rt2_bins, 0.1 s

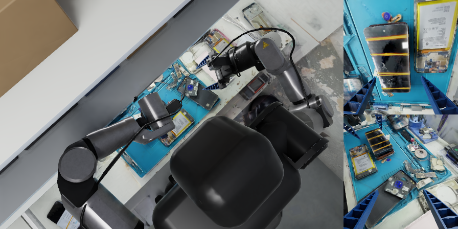R 279 -279 90, 35 66 -67, 88 -47 0, 87. L 289 -8 68, 13 4 -99, -99 8 -12, 86. Camera 152 15 1051, 11 -10 -99, -69 -72 0

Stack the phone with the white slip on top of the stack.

0 128 128 128 128 128 128 37 117 134 139 128 130 115 37
